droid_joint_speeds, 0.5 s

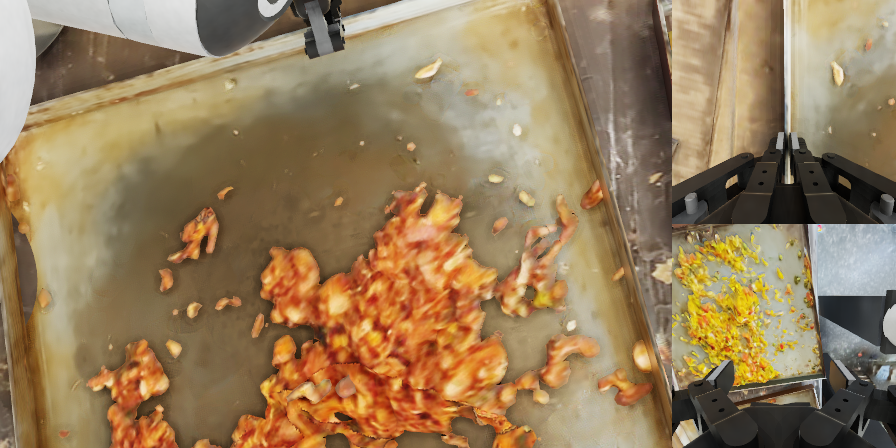R joints -1 -41 -1 -153 -1 112 45, 332 -285 324, 0 0 -100, -100 3 0, 85. L joints 1 38 -10 -105 10 143 15, 637 170 42, 1 -1 -100, -96 -26 -1, 4. Camera 284 34 754, 26 16 -95, 4 -99 -16

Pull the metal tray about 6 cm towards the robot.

[0.00, 0.00, 0.00, 0.00, 0.00, 0.00, 0.00, 0.00, 0.00, -0.08, 0.00, -0.16, 0.00, 0.08, -0.02, 0.99]
